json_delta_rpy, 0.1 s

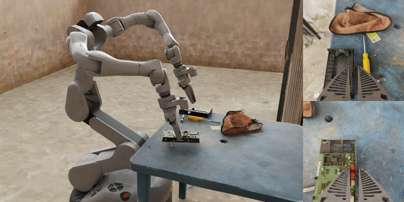R 586 -212 79, 29 9 -95, 26 -96 -1, 21. L 549 269 110, 44 -2 -90, -6 -100 -1, 20. Camera 956 -1671 824, -32 88 -34, 94 34 0

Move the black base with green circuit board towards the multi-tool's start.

{"right": {"position": {"x": 4.1, "y": 16.1, "z": 1.1}, "rotation": {"roll": -0.2, "pitch": -0.1, "yaw": 1.2}, "grip": 0.00}}
